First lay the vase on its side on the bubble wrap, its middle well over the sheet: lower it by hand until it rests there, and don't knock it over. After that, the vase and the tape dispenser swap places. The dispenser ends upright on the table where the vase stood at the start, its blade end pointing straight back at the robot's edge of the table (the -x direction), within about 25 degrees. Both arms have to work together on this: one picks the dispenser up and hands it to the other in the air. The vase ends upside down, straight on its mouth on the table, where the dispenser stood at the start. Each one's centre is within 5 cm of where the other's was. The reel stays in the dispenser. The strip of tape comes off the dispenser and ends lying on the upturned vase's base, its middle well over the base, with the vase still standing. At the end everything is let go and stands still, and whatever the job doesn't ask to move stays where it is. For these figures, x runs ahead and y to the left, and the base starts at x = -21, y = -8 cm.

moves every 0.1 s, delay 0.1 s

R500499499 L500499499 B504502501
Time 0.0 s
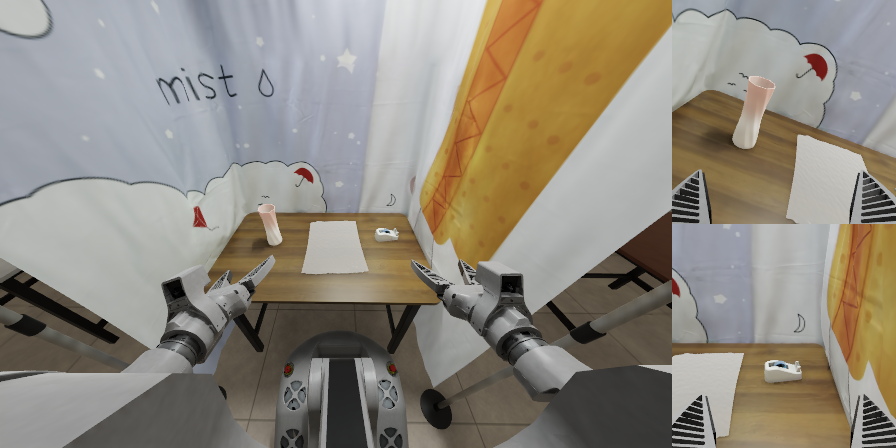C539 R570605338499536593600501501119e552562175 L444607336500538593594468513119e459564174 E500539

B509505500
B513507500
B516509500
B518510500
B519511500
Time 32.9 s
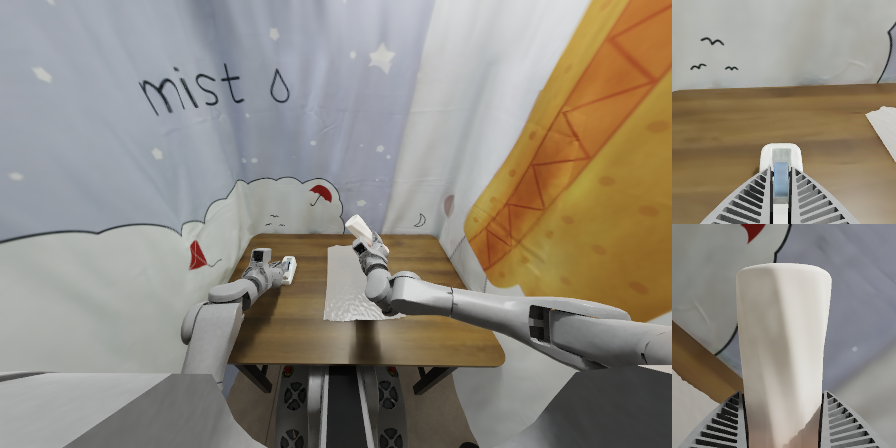C538 R540634400509525597580440508063e595586268 L447645374508559580599500490013e438597225 E500539

R553518479509513516500 L515477504500501500500
R554511483511513516500 L523469507501502500500
R552511483511513516500 L533466510503504500500
R551512484510513517500 L539469511504505500500
R551510485511513517500 L544473512504506499500
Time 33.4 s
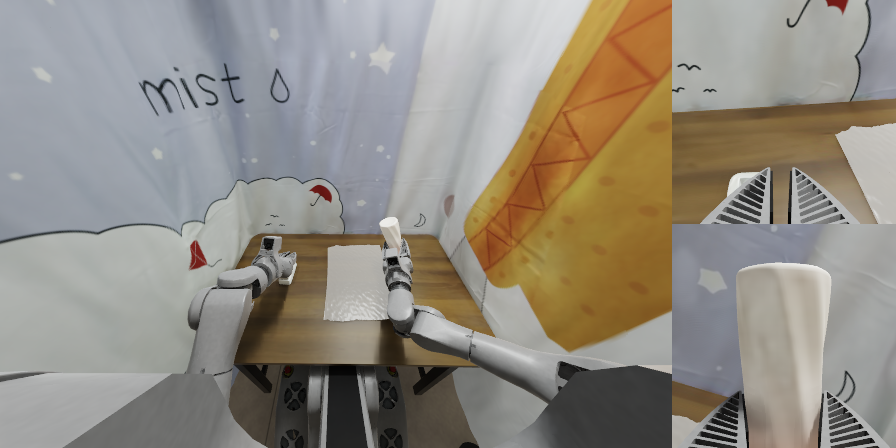C538 R568637394526510596591466479063e592593249 L462632378514557581599500484013e439598230 E500539

R551507486512513517500e470513476 L545475512504507499500
R549507486511512516500e465514480 L545475512504507499500
R544513483510511516500 L545475513504507500500
R532514487508509513500 L546475513504507500500
R524512493506507509500e469508500 L546476513504507499500
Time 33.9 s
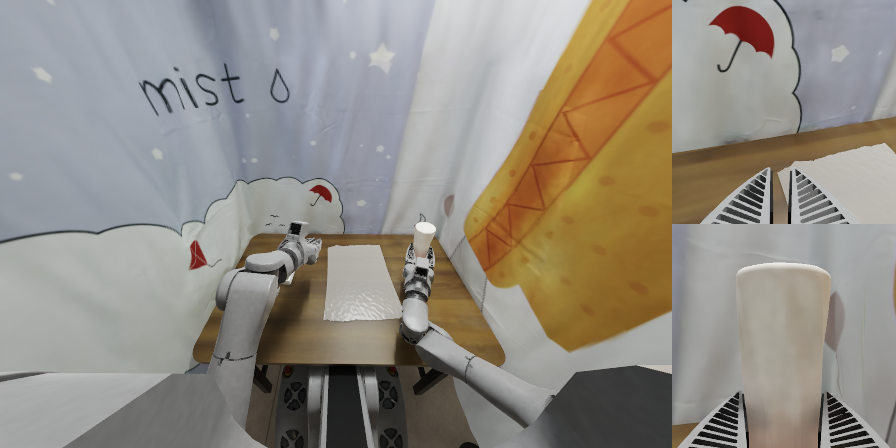C538 R593640388544501590590495456063e580598242 L487619383526551582595500470013e442600240 E500539

R511511498503503505500e469507500 L543478512504506499500
R498518495 L540479512504506499500
R495514496 L529485509503504500500
R498507499 L518490507502502500500
R497501501e487502501 L508496504
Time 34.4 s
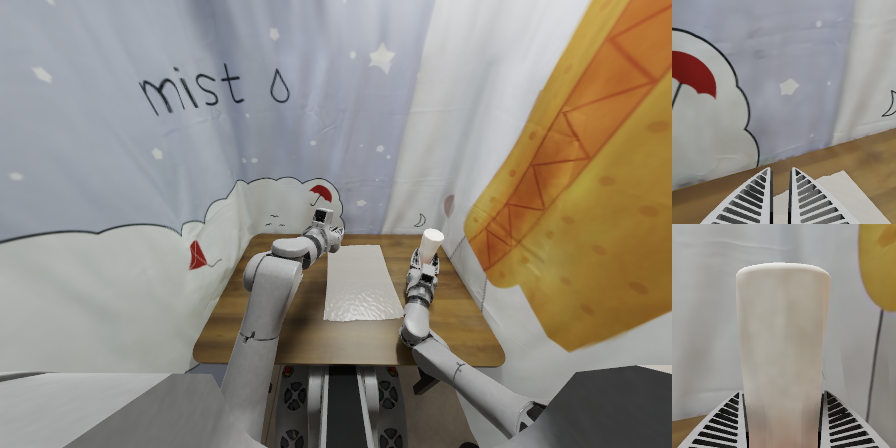C538 R596645387546500589589500454063e571600243 L505611387534546582592500462013e445600248 E500539

R497499501e489501499 L502499502
R497504498
R497502499
R498501499
R498501499
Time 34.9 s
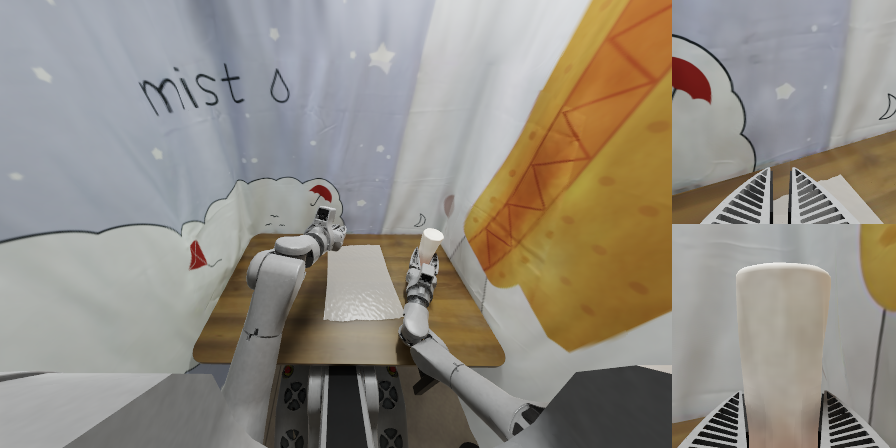C538 R596645388546500589589500454063e569600243 L505610387534546582592500462013e446600250 E500539

hold
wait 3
L507500500500502500500
R500500500 L515500501
R500501500 L533499502500505500500
Re489501500 L546498503500507500500
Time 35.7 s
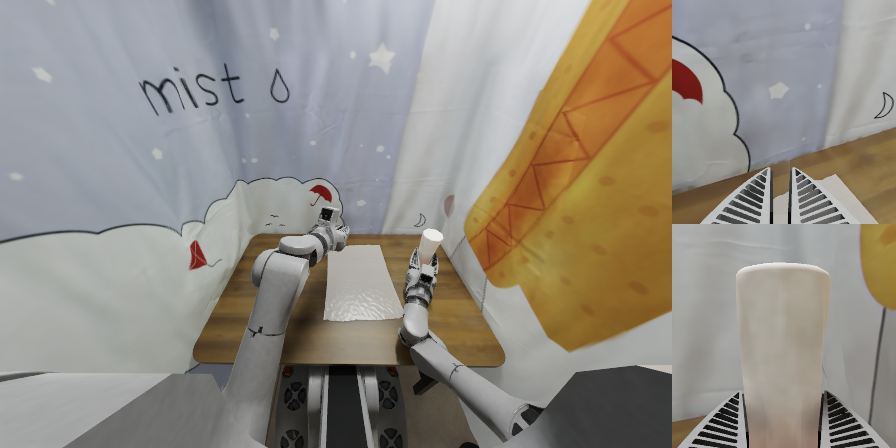C538 R596645387546500589589501454063e568600243 L512611387537546581591500458013e448599253 E500539

R500501500500500500537e487501499 L554497505500509500500
R498505498499501501537 L557497506500509500500
R500502500499501500522 L560496506500509500500
L561496505500509499500
R499498498 L560495505500509499500
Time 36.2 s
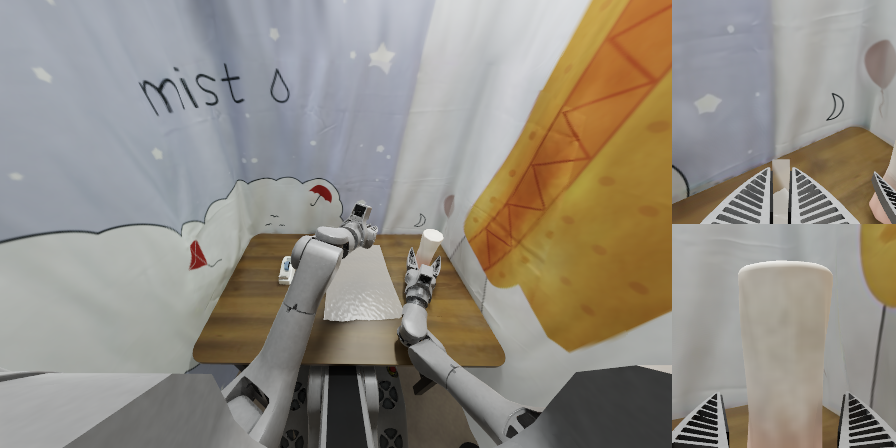C538 R595646387547501588588500453097e565600242 L541611389549547574583501445013e456596265 E500539

R498498494 L560495504499509500500
R494500486e489500486 L561495501498509501500
R492500480e487499481 L561495499498508502500
R485504472 L561496496497508502500e522477535
R485503468 L561497494496508503500e522472537
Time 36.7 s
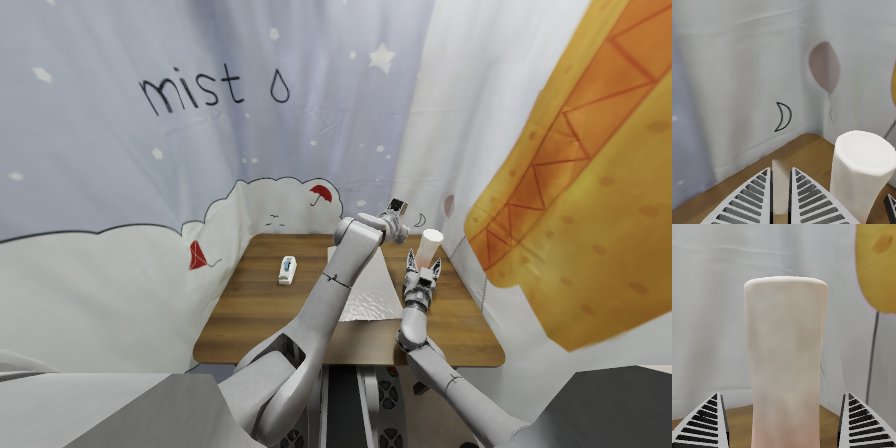C538 R591644381546500589589501454097e562600236 L572611387558551563574500433013e468588279 E500539

R488502471 L554497497497507504500
R489502475e484496478 L554496496497507503500
R492501482e481497484 L542495496497505502500
R494503486 L529493497499503501500e508478521
R498501493 L512495501
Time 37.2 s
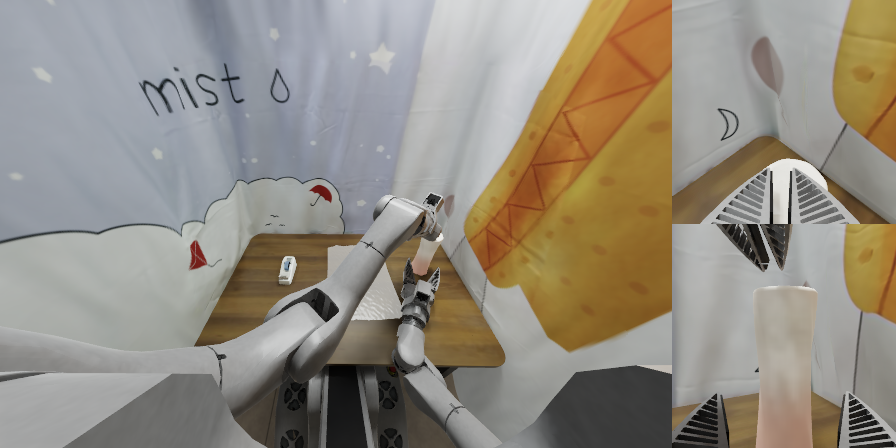C538 R586645370546501589589501454097e558599227 L594611385561558555567500426013e477577291 E500539

R502500497 L502498503
R502499499
R502499499
R502499499
hold
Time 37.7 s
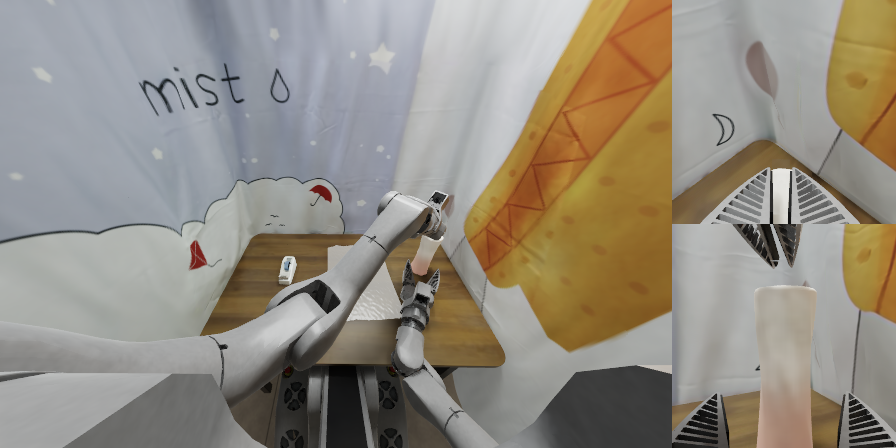C538 R586645370547501588588501453097e557598226 L595610385560557555567501426013e477575294 E500539

hold
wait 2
L500507500
L501513500
L500515499
L500513498e490499507
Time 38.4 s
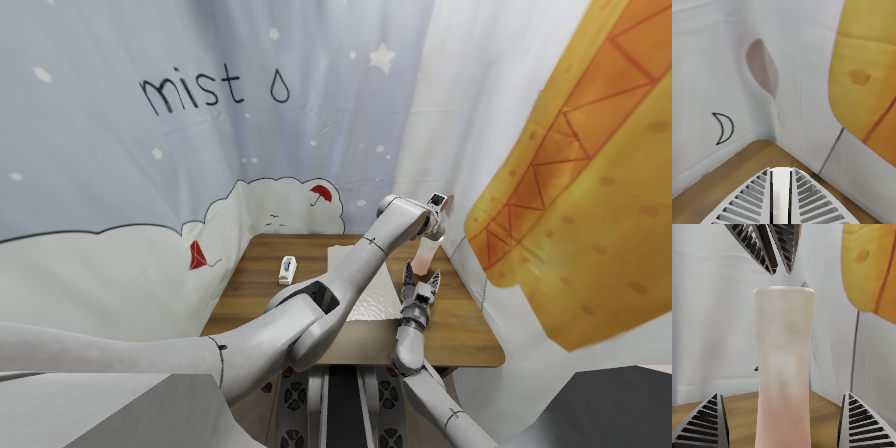C538 R586645370547500588588500453097e557598226 L595613386561557555567501426013e476575294 E500539

L500507498499501500527e489497510
L495502506501500501527
L498499503500500500518
hold
L499491499500500500505e494495509
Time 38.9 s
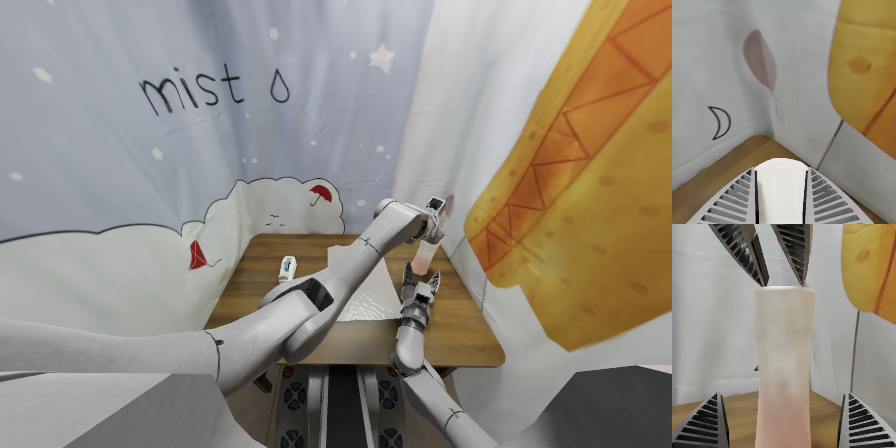C538 R586645370547500588588500453097e557598226 L595615386561557555567500425039e474574296 E500539

L499483498500500500505e493492512
L491469499501499501526
L489461494501500501524
L492466492501501500527
L495475493500500500516
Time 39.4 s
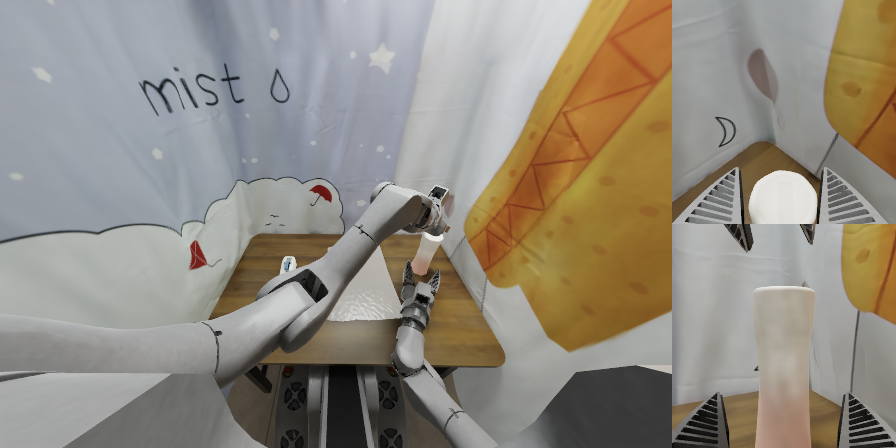C538 R586645370547500588588500453097e557598226 L592602383561557555567500425072e472572299 E500539

L497487496500500500508e495496506
L501494497e494497506
L496498504
L499497502
L500498501
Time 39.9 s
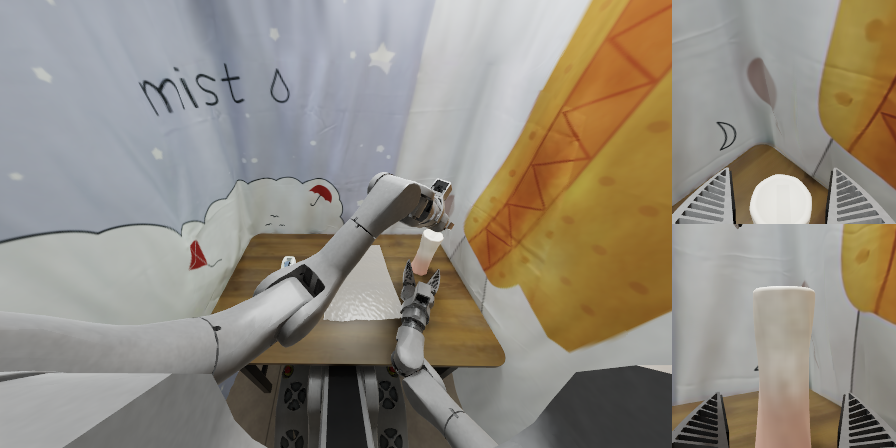C538 R586645370547500588588500453097e557598226 L591600382561558554566500425079e471572300 E500539

L500498500
hold
hold
hold
hold
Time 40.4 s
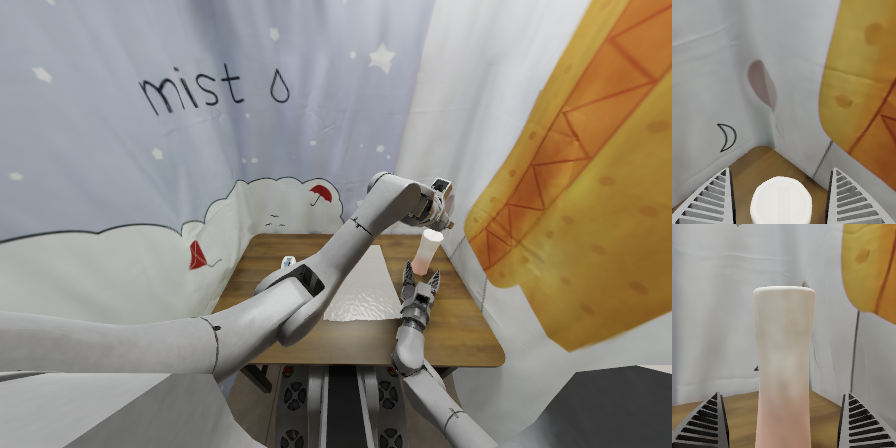C538 R586645370547500588588500453097e557598226 L591599382561557554566500425079e471572300 E500539

hold
hold
hold
hold
hold
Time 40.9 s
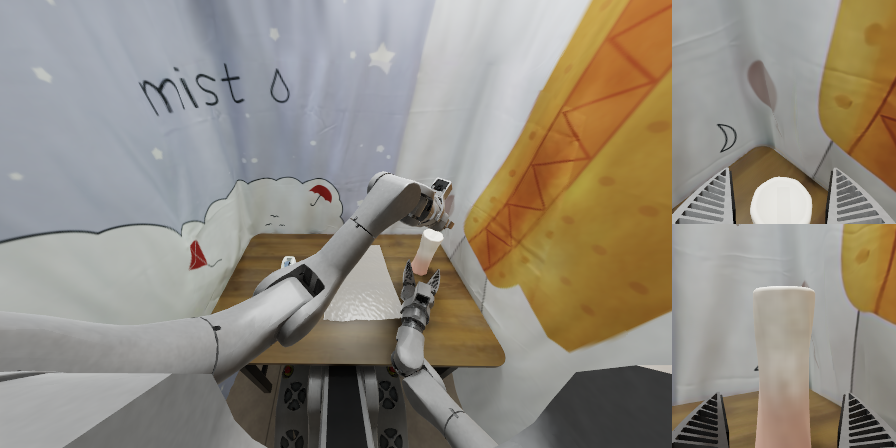C538 R586645370547500588588500453097e557598226 L591599382561557554566500425079e471572300 E500539

hold
hold
hold
hold
hold
